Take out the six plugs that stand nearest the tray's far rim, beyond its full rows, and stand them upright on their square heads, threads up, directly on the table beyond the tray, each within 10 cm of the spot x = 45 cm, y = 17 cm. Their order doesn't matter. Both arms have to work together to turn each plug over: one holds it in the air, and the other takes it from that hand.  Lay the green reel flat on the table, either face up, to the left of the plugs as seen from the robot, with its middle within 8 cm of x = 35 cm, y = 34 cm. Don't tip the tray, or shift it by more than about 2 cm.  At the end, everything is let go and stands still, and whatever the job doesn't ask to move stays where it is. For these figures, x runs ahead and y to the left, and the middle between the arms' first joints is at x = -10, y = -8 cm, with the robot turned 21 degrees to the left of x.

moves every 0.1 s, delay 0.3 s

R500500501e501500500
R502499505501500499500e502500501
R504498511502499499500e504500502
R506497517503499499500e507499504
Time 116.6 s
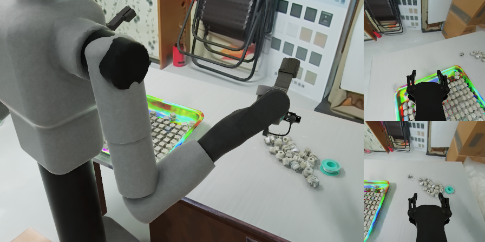C535 R570647467534558574591501458072e484642386 L468647559562558553565499424072e371641477

R508496521504499498500e509499505
R508496526505499497500e510499506
R510495529505500498500e512498506
R511495532506500498500e514497508
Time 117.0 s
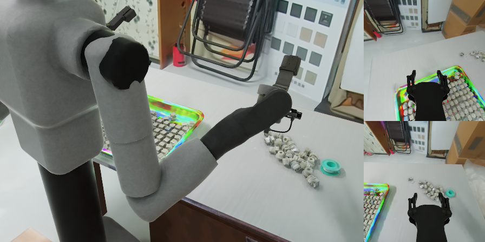C535 R573646474534554577591501459072e487642388 L468647559562558553565499424072e371641477

R513494534507501498500e515497508
R513495535507502499500e516496509
R515495535506503500500e518495510
R516497534506505501500e519494510
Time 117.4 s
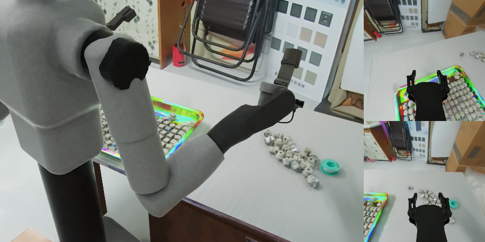C535 R577643486537545581591502458072e492641391 L468647559562558553565499424072e371641477

R518498532506506502500e518494510
R518502530506507503500e519493510
R521505526505509504500e519492510
R522511520503511505500e519491510
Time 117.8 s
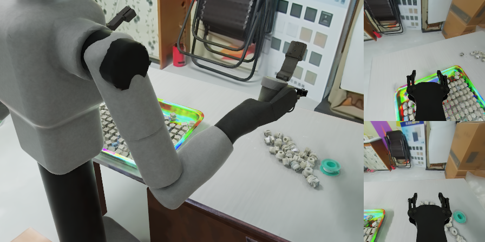C535 R584641500543537583587508451072e499639395 L468647559562558553565499424072e371641477

R525515515501513506500e519490510
R525520509500514507500e519489510
R526523503499515508500e519489509
R526528495496516509500e518488509
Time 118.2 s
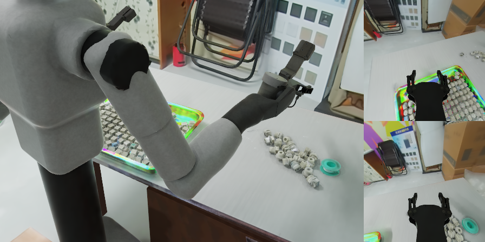C535 R594645509554536576576518438072e506635399 L468647559562558553565499424072e371641477

R526531488495517509500e518488509
R524532482494518509500e517488508
R522534474492518509500e516487507
R520532469491518509500e515487507
